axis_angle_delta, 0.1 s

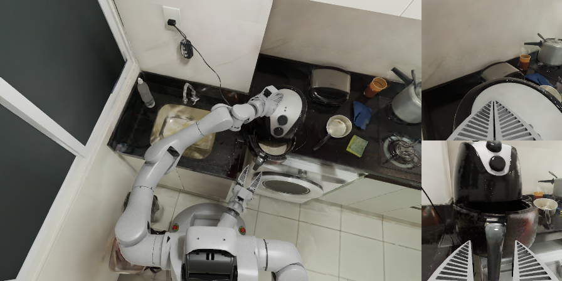R 376 -211 86, 88 -46 -16, -46 -89 0, 61. L 664 -301 333, 61 -65 -45, -73 -68 0, 0. Camera 16 9 1289, 40 0 -92, 4 -100 1

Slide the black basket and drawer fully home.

right position: -0.3 0.2 -0.8; rotation: 0.59 0.69 -0.43 0.9; gripper: 6.2
left position: -0.1 0.1 -0.5; rotation: 0.71 0.71 -0.01 0.5
